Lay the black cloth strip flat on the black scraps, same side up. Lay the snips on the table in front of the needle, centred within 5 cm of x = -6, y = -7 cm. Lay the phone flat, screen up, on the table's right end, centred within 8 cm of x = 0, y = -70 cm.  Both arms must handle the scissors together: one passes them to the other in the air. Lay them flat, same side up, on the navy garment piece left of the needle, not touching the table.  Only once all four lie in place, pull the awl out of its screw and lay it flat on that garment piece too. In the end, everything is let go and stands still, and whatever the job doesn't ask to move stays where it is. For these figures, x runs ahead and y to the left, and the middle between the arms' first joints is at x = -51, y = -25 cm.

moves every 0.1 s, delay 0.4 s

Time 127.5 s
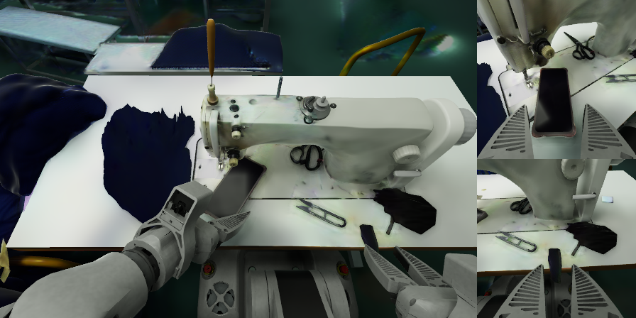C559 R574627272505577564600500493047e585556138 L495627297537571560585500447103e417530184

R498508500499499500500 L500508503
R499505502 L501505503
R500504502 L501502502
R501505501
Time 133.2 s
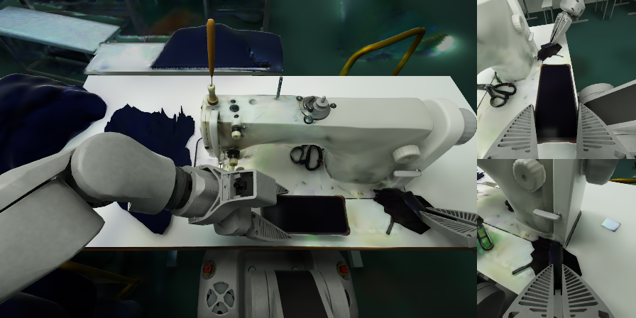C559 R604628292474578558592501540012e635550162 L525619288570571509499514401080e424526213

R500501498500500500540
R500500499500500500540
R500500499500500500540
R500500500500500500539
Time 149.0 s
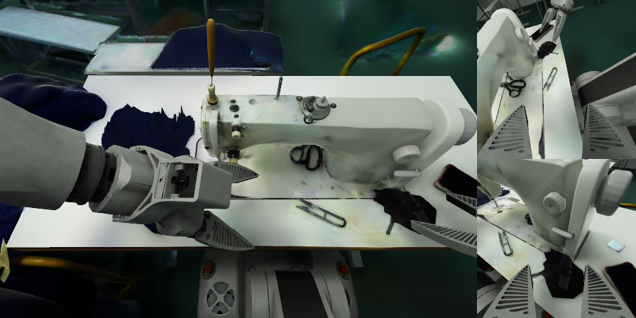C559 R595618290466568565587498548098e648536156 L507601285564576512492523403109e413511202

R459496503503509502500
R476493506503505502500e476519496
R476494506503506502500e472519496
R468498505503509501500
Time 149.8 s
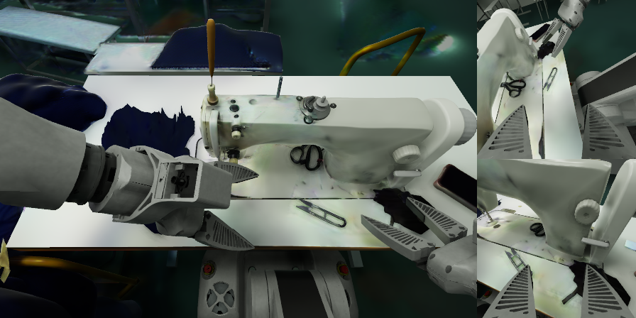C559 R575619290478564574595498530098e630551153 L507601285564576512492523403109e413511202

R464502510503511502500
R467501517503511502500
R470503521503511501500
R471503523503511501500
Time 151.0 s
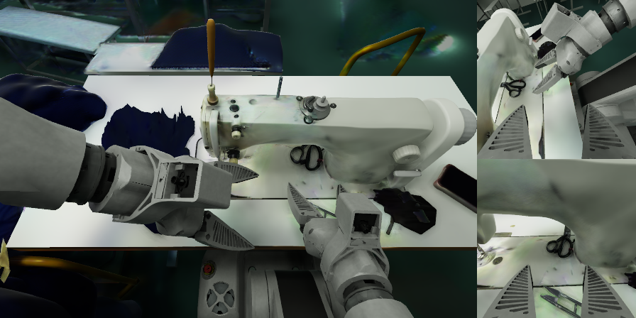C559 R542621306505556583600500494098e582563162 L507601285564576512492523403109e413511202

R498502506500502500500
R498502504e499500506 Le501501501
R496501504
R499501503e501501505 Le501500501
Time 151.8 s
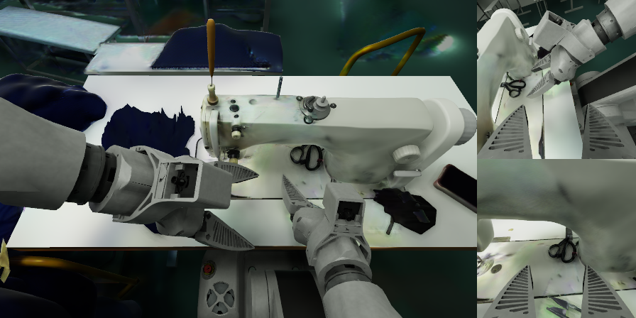C559 R540621310507555583600500491098e578563166 L507601285564576512492523403109e413511202

R499501504
R499502505501501500500
R500502503e499500504 Le500500501
R499502503
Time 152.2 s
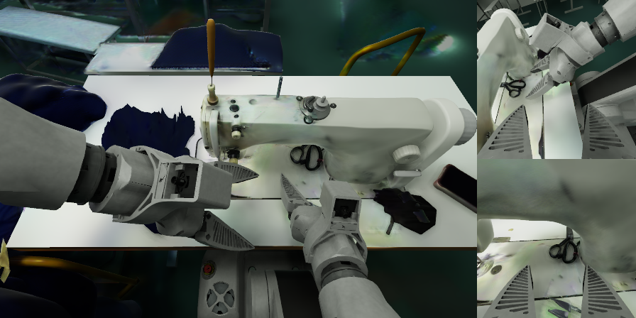C559 R540622311508555583600500490098e577563168 L507601285564576512492523403109e413511202

R499502503
R499502501e494499501
Re494499500
R500503499
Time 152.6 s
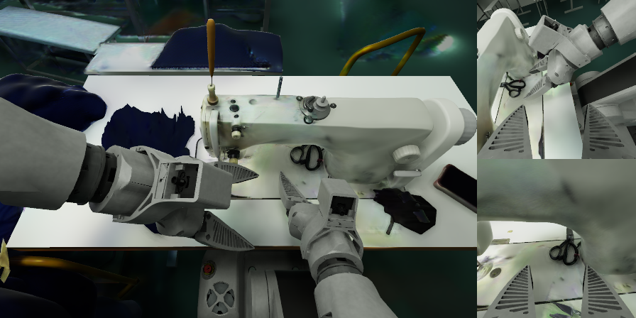C559 R540622312509555583599500489098e577563169 L507601285564576512492523403109e413511202

R500503499
R501503499
R501502499
hold
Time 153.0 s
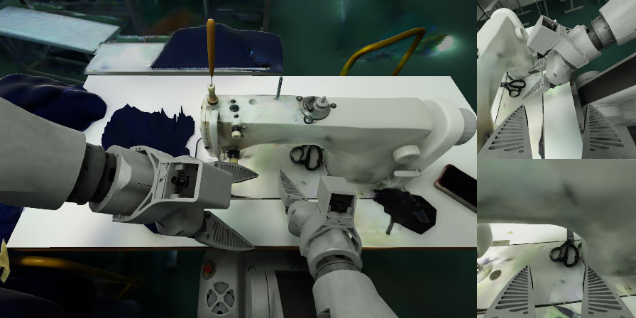C559 R539622313509554584599501489098e576563169 L507601285564576512492523403109e413511202

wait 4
R502502511500500499466
R503505522500500499466
R503503528500500500483
R502501526e490497517
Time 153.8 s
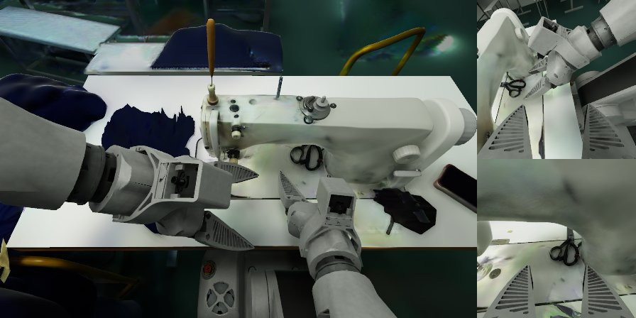C559 R539622313509555583599500489098e576563170 L507601285564576512492523403109e413511202

R501500522501499501500e491497513
R499500516
R501500513
R501498512
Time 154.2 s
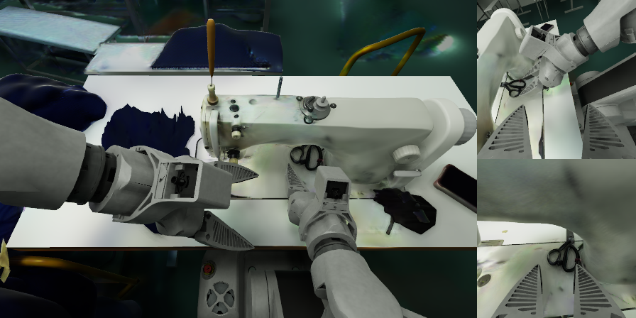C559 R542625321509555583599499489063e574562176 L507601285564576512492523403109e413511202

R500498511
R500498510
R501498509
R502497508500500501500
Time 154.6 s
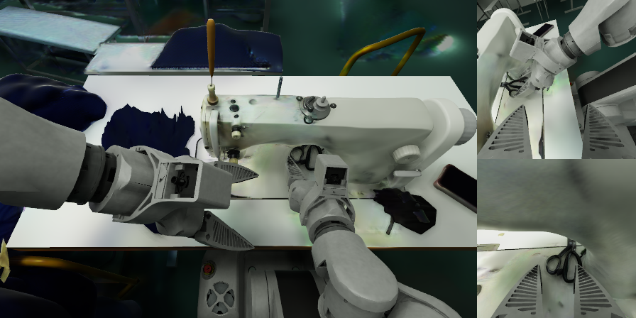C559 R542627326508555583600499491063e572562180 L507601285564576512492523403109e413511202

R503497509
R503497509
R504496507
R504495505
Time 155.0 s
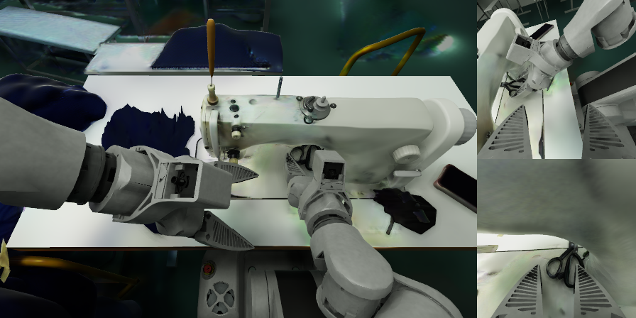C559 R541627328507556583600499491063e572561182 L507601285564576512492523403109e413511202

R504495505
R504495505
R504495504
R504495504
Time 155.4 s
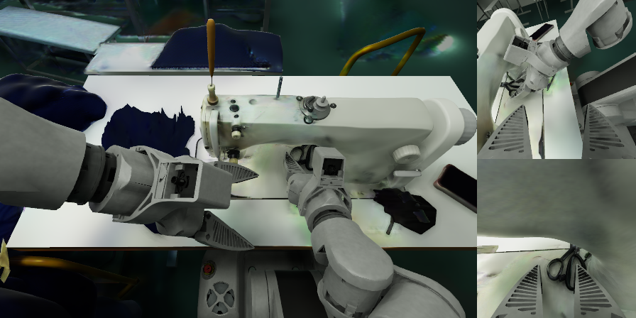C559 R541628329507556582600500492063e571561184 L507601285564576512492523403109e413511202

R504495504
R504495504
R503496506501502500505
R502497508501503500505
R502498508501504500500
R502497506502503500500
R502496504
R502496503
R501497503
R501497503
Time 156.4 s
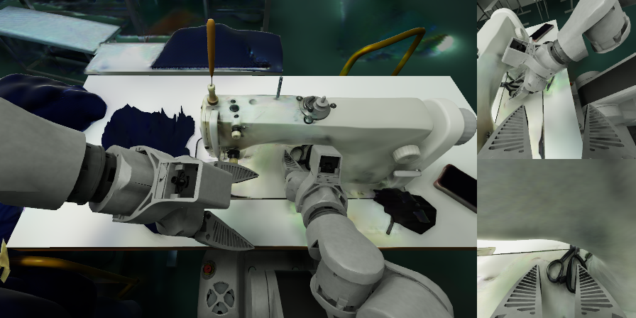C559 R541629331509556582599500489067e570560185 L507601285564576512492523403109e413511202

R502496503
R501496502
R501496502
R501496502
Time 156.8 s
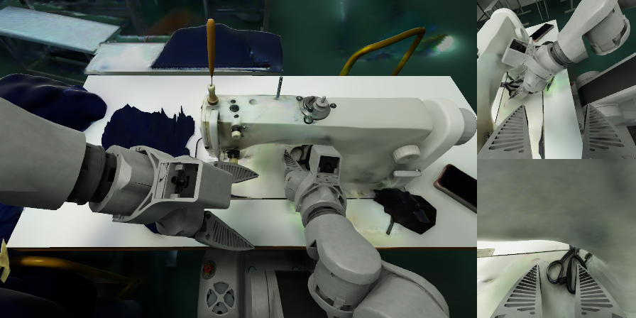C559 R541629331510555583599500488067e569560185 L507601285564576512492523403109e413511202

R500498502
R499501501
hold
R500503500
R499504500
R499505499
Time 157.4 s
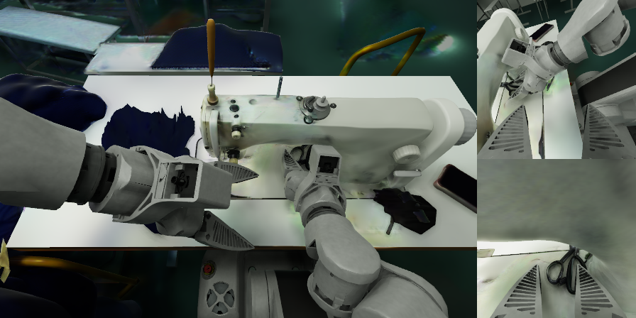C559 R541628331510555583599500488067e569560186 L507601285564576512492523403109e413511202

R499504499
R498503499
R498503499
R498503500
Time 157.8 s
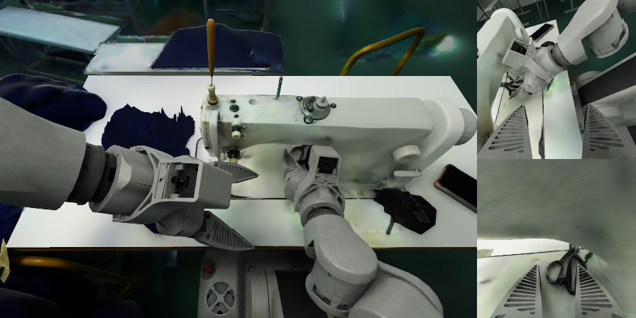C559 R542629332510555583599500488067e569560186 L507601285564576512492523403109e413511202

R498503500
R497502500
R497502499
R497503499
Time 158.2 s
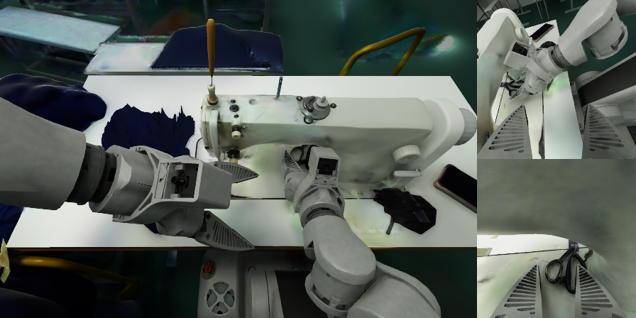C559 R542630331511555583599500488067e569560186 L507601285564576512492523403109e413511202

R497503499
R497504499
R497504498
R497505498
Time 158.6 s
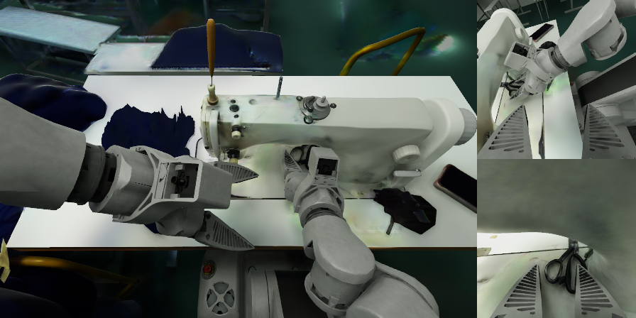C559 R542631332511554583599500487067e569560186 L507601285564576512492523403109e413511202

R497505498
R497505498
R500500500500500500500
hold
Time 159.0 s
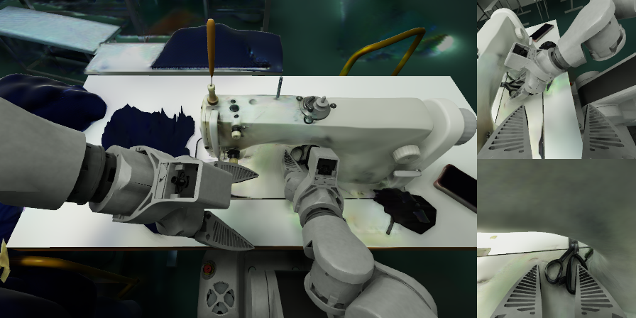C559 R542631332511554583599500487067e569560187 L507601285564576512492523403109e413511202

hold
hold
R500499500
R500498500
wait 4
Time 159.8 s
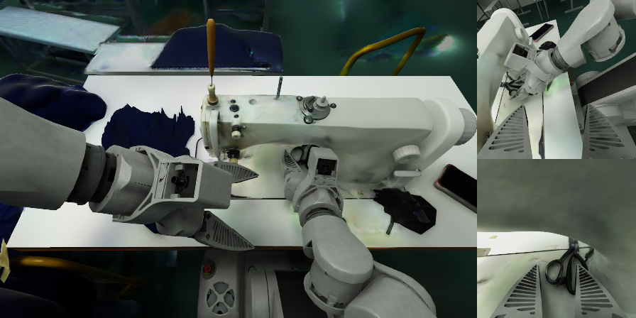C559 R542631332511554583599500488067e569560187 L507601285564576512492523403109e413511202

R499499500500500500460
R499499500500500500460
R498500500500500501460
R498500500500500501460
R499500500500500500460
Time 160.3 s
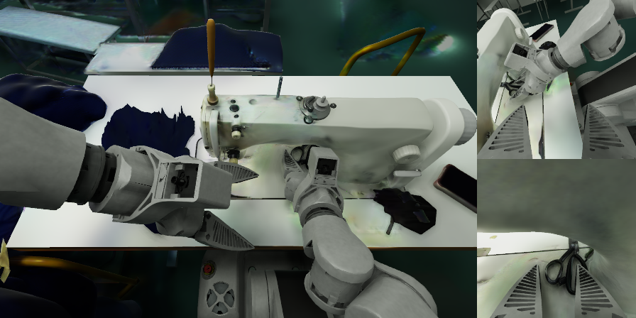C559 R542631332511554583599499487049e569560187 L507601285564576512492523403109e413511202

hold
hold
hold
hold
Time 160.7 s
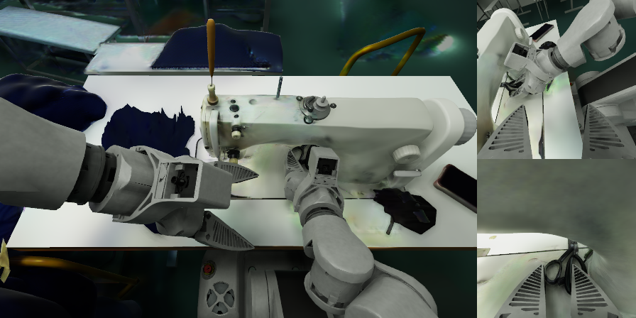C559 R542631332511554583599499487049e569560186 L507601285564576512492523403109e413511202

R496498492500498500490
R493496483500495500490
R491494473500490500490
R493493467500488500490
R496492463500485500490
R498492461499483499490
R501496473499489499490
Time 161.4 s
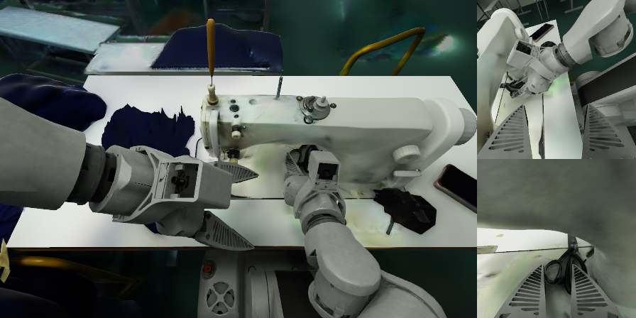C559 R539628327505554584600500494049e574562180 L507601285564576512492523403109e413511202

R503496473500488499490
R502493468500483500490
R509494466500481499490
R511496467500482498490
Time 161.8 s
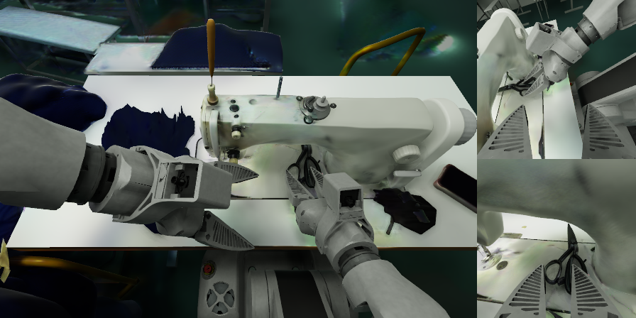C559 R537625315490554583599500512049e587564170 L507601285564576512492523403109e413511202

R513497468500482498490
R512496469500481499490
R512495472501481499490
R510496473501481499490
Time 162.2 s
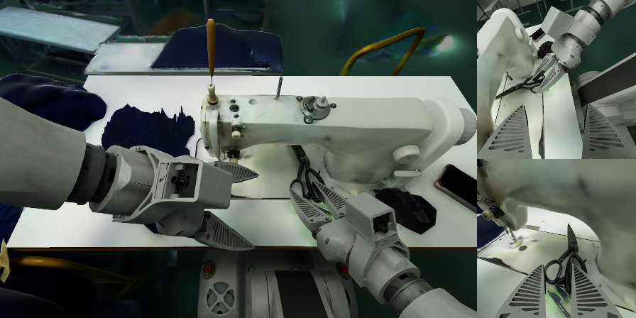C559 R538623303470554579594501535049e605563163 L507601285564576512492523403109e413511202

R509496476502481499490
R509496479503482498490e529482503
R509501489502490498490e515490501
R508504491502490498490
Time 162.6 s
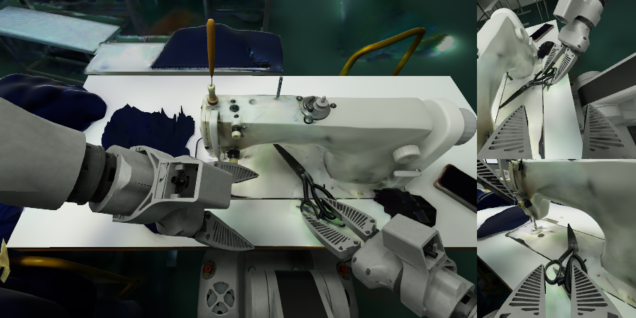C559 R541621291451554568581500559049e624556161 L507601285564576512492523403109e413511202

R506502489503485498490
R508501493505482497490
R507501496505482497490
R507500498506483497490
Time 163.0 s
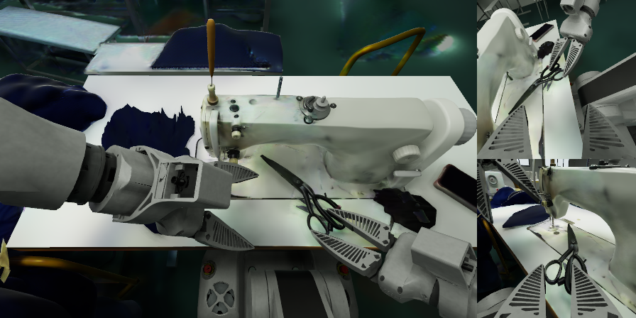C559 R542619283436552556565497576048e636549163 L507601285564576512492523403109e413511202

R507499499506483497490
R506499499506484497490
R507499501506484497490
R505499502504490498490
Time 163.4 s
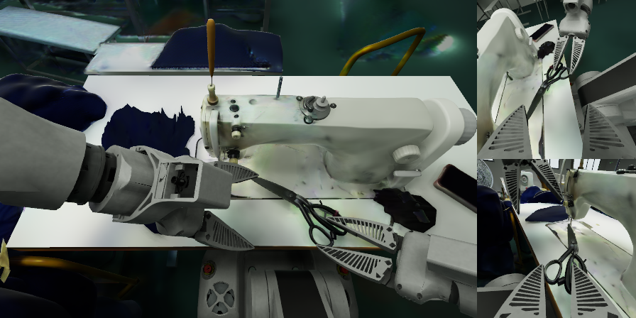C559 R543619279426551543545491589048e640547168 L507601285564576512492523403109e413511202

R505498504504491499490
R503500497504488498490
R504500501504489498490
R503498502504490499490
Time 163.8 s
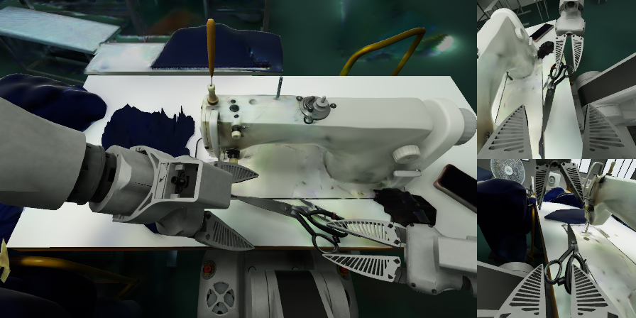C559 R544619277419551529524484596048e640547176 L507601285564576512492523403109e413511202

R503500503503495499490
R503500504
R502501502
R502501502
